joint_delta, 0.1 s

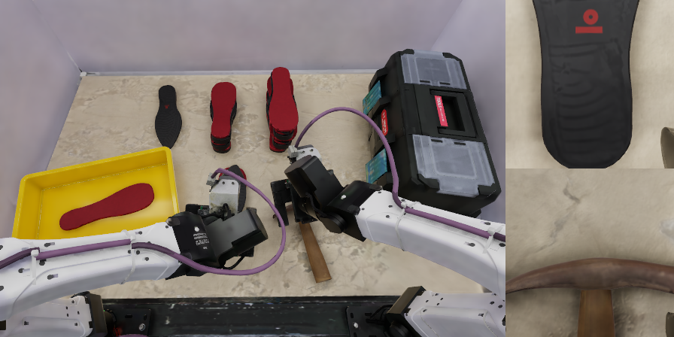R joints 41 83 42 -19 14 23, 248 -125 50, 51 13 -85, 24 -97 -1, 90. L joints -66 89 50 -33 -32 -57, 181 58 56, 58 -2 -82, -6 -100 -2, 89. Camera 0 -7 694, 49 -1 -87, -1 -100 0

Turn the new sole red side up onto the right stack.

R487443537419483491501 L496538473570485482501
